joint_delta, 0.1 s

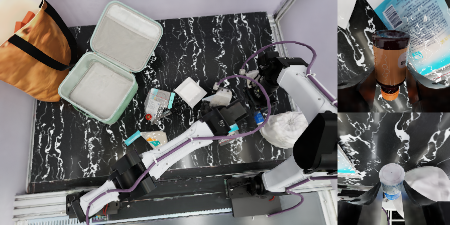R joints -6 112 79 -67 3 -19, 279 -354 59, -17 -3 -98, 24 -97 -1, 28. L joints -64 142 126 -56 -16 -41, 260 -161 50, 39 -16 -91, -35 -94 1, 45. Camera 146 3 768, 22 -2 -97, -9 -100 0

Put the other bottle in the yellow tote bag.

R500500500500500500472 L499494524453498500455
